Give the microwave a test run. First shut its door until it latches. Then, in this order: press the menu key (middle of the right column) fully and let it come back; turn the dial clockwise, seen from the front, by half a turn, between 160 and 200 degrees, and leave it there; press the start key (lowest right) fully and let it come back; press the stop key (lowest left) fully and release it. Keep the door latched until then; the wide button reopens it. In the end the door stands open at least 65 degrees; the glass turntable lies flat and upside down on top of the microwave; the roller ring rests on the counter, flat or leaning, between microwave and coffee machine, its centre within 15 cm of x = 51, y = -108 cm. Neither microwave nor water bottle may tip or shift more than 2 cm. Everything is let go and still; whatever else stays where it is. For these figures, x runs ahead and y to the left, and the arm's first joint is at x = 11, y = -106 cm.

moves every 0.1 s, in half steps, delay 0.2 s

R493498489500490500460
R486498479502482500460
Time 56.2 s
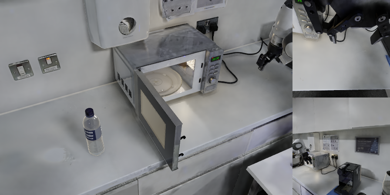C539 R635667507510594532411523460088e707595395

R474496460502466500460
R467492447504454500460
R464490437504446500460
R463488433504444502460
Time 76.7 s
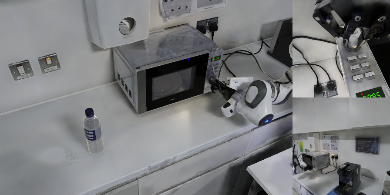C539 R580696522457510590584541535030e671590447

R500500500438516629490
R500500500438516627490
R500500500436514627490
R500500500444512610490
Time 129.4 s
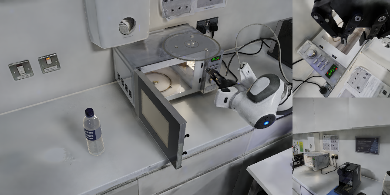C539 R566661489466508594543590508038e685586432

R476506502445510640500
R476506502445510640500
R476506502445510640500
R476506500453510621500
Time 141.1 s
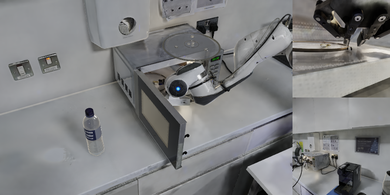C539 R530705535499551586400501499026e636618459

R504506502
R506510501
R506514501
R506514501
R506514501
R506514501
R506514501
R506514501
R504512502
R504512502
R504512500
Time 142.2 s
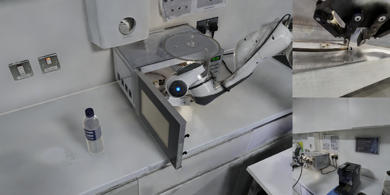C539 R530705535500550586400501499026e636618459

R504512500
R504512500
R504512500
R504512500
R504512500
R504500500
R502488500
R500480500
R498470498
R492470499
R484472500
R480476498
R476478498
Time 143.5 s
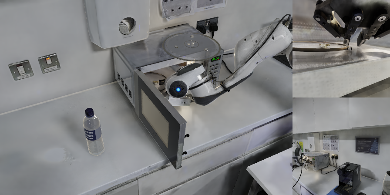C539 R531705535500550587400501499026e636618459

R476484500
R476492500
R478498500
R478500500
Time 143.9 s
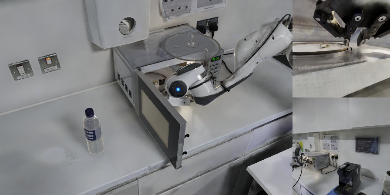C539 R530705535500550586400501499026e636618459

R478506500
R478510500
R478510500
R478510500
R478510500
R478510500
R478510500
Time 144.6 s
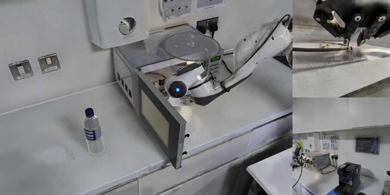C539 R530705535500550587400501500026e635619459

R480510500
R482510500
R484510498
R484510498
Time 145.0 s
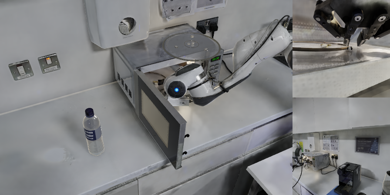C539 R529705535500550587400500500026e635619459

R484510498
R484510498
R484510498
R484510498
R484510498
R484510498
R484510498
R484510498
R492502499
R498492498
R498480498504498500500
R498468496508498499500
R498458496512498501500
R496448496514498501500
R496450496514498501500
R496454498512498503500
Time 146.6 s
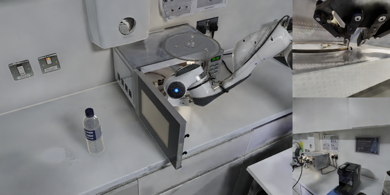C539 R529705535500549587400501500026e635619459

R496456500510498503500
R498458502508498503500
R498460502508498503500
R498460502508498503500
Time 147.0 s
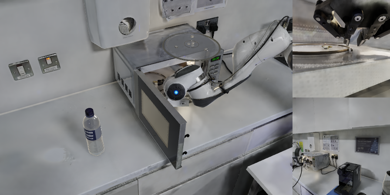C539 R529704534500547588400502499026e635619458

R500464502506500503500
R502474500
R504486498
R504496498
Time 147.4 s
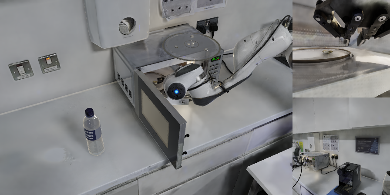C539 R528699535499544590400500499026e635618457

R504504500
R502506500
R500504502
hold
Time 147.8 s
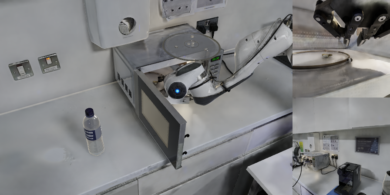C539 R529698534499544590400500499026e636617457

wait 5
R490506503498500500507
R484512506496498500507
R481518508494498501506
R479524508492498501500
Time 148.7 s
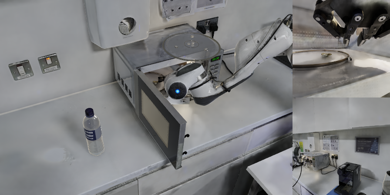C539 R529698534500544590400500499033e635617457

R479532508490498499500
R481538508486498499500
R481536508488498499500
R483534508488498499500
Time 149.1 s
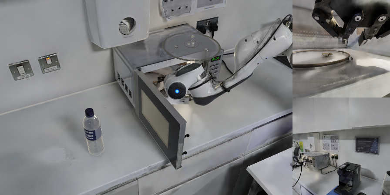C539 R529700535500544590400500500033e635618457

R482532506488498499500
R484532504488498499500
R484532504490498499500
R484532504490498499500
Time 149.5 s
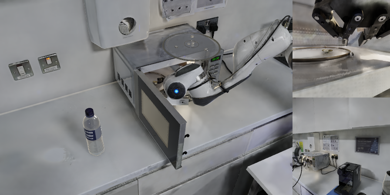C539 R529702535500546589400500500033e635619458

R484534506490498499500
R484530506490498499500
R484526506490498499500
R484522504490498499500
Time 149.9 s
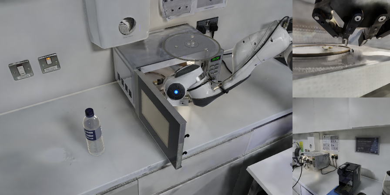C539 R529704535500547588400500500033e634620458

R484520504492498501500
R484518504492498499500
R484518504492498499500
R486516503492498499500
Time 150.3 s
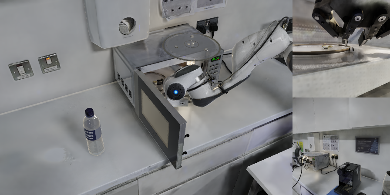C539 R528704535500547588400500500033e634621458

R490512503
R494508501
R498502498
hold
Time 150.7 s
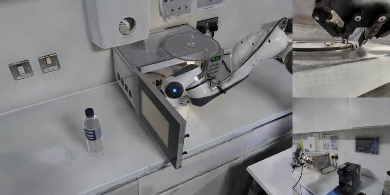C539 R527706536500550587400500499033e633622459

R502500496
R502500498
R504500498
hold
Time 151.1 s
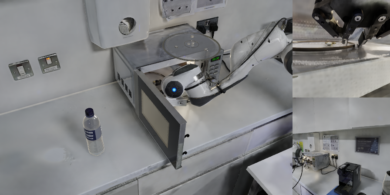C539 R526706536499551586400500499033e633622460

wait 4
R504500498502500500467
R504500498502500500467
R504500498502500500469
R504502500502500500478
R506502499500500500488
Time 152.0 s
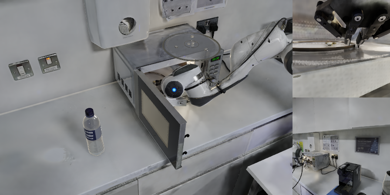C539 R526706536499550586400500499013e633622460

R506502499500500500494
R506502499500500500494
R506502499500500500494
R506502499
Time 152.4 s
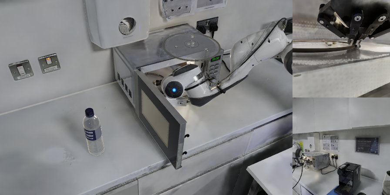C539 R526706535499550586400500499006e633622460

R504502500
R504502502
hold
hold
hold
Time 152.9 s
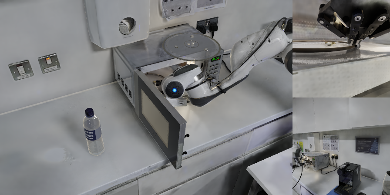C539 R527706535499550586400501498006e633622459

hold
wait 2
R500488500506500501494
R500474500510500501494
R502458496516500500494
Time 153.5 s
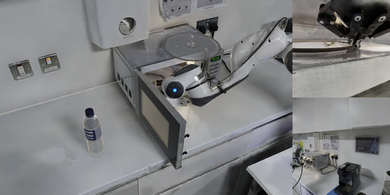C539 R527706535499550586400500499006e633621459

R501442492522500500494
R515438468520498500494
R527436445518496500494
R539438428514496501494
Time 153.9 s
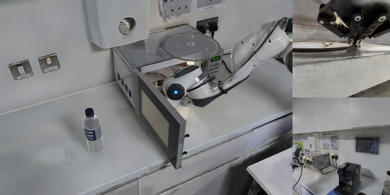C539 R528706535499547588400500499006e634620458

R550440419512496501494
R556442416510494501494
R558444416510494501494
R558444416508494501494
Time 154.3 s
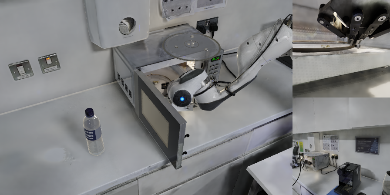C539 R534703525498544590400501497006e638613453

R556444414508494501494
R554446414508492501494
R554446414508492501494
R554448414508494503494
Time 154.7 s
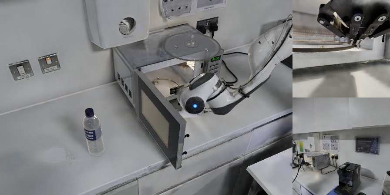C539 R542702514496544590400501495006e644606449

R556448416508496503494
R558450418506500503494
R561450420504502502494
R563452424502504502494
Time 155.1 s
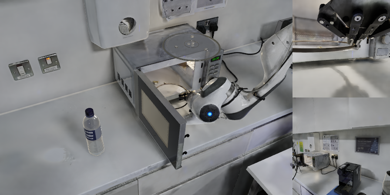C539 R551700501493544590400501492006e652599444

R565452427500506502494
R567452429500508502494
R567452429498508502494
R565452429498508502494
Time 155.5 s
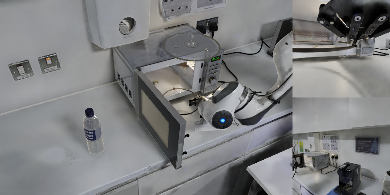C539 R561699492495546589400501494006e658595440

R565452429498508502494
R568454433500510502494
R572456437500510504494
R578458450500512504494
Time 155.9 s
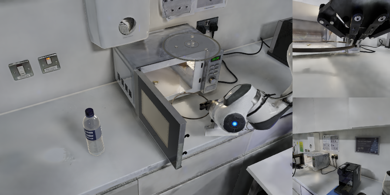C539 R573699482500549587400502499006e666591436

R581460462500512504494
R583462482500512502494
R584464496502514502494
R581466510502514504494
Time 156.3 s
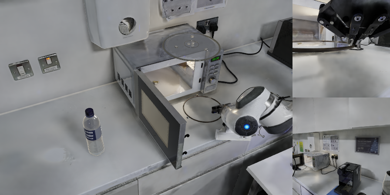C539 R587699476506552585400502507006e674588433

R581468522502514504494
R578470535502514504494
R574472541502514504494
R570476541500514504494
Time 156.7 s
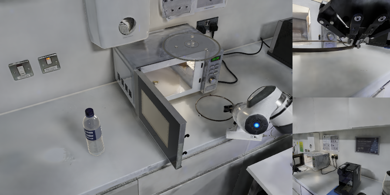C539 R599699478513552585401502514006e681586431

R568478542499512506494
R566482540499512506494
R566482540499512506494
R564482540499512506494
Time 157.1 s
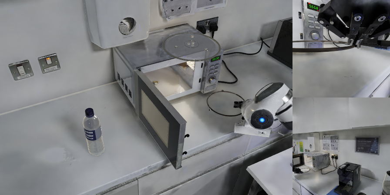C539 R613700485520551583403503522006e688585430

R562482540499512506494
R562482542497512508494
R562482542497512508494e568504471
R563480544499510508494
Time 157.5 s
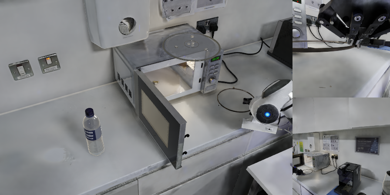C539 R628702491528552581405503531006e696585429

R563478546499510506494
R561478546501510506494
R559478549500508504494
R556480555500508504494
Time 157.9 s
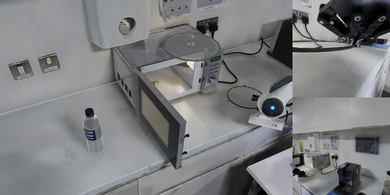C539 R640704496534554577408502539006e702585427

R554482561500508504494
R547486568502508504494
R539492573502510504494
R526500578502510502494
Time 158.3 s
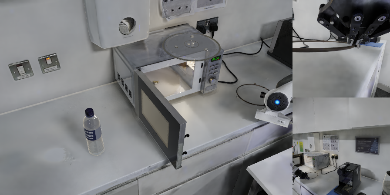C539 R652706502540555574411502546006e707586425

R516504581502512504494
R499502568504508502494
R490504567504508502494
R482502566504506500494
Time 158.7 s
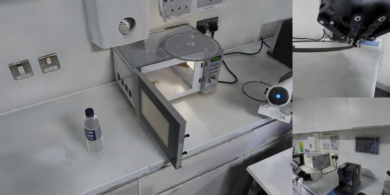C539 R661708509544556570415501553006e706586426

R478502566504506500494
R478498564
R476500559504502502494
R473500553
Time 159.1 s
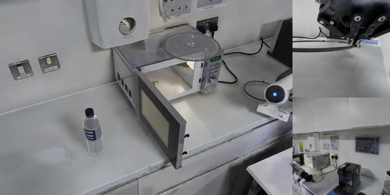C539 R664712514548555568418502557006e700585431

R473498549504500502494
R470496545
R468496543
R468498539
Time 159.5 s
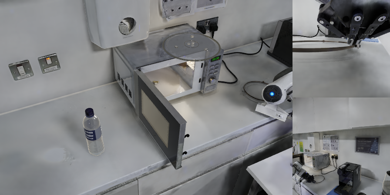C539 R665714516549556567419501559006e696585434

R469500537
R471498535
R471494535
R471492533
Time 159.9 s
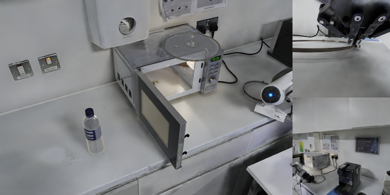C539 R665716517550555567419501559006e694585435

R471490533
R471490533502496500524
R471490533502496500524
R473490531502498500523
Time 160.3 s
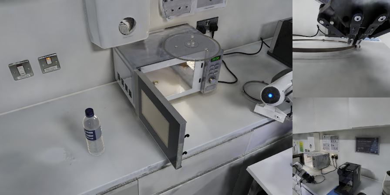C539 R664716517550555567419501559006e693585436

R480492522502498500515
R487492513500498498506
R494494505
R500494498
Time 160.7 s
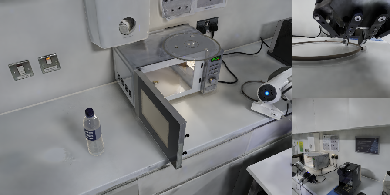C539 R661716522549555568419500559030e691585438

R504496496
R504496496
R504496496
R504496496
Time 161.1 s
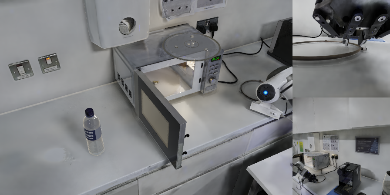C539 R660715522549555568419501558030e690585438

R504496496
R504496496
R504496496
R504496496
R504496496
R502496498
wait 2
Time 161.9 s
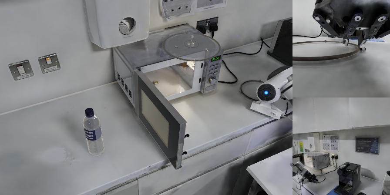C539 R661715522549555568418501558030e691585438

hold
hold
R500482498
R498464498
R493440495500502500540
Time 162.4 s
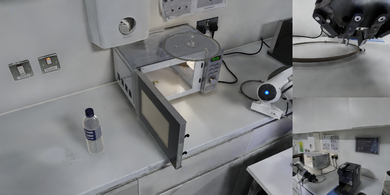C539 R661715521548555568418500558030e692585437

R491422493502502500540
R487410485502500502540
R482406478502500502540
R477404468502500500537
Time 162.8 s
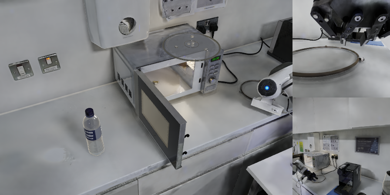C539 R660708521549555568419501558046e697585433

R474404460502500500529
R474416462502498500520
R475426468500498500512
R484452479
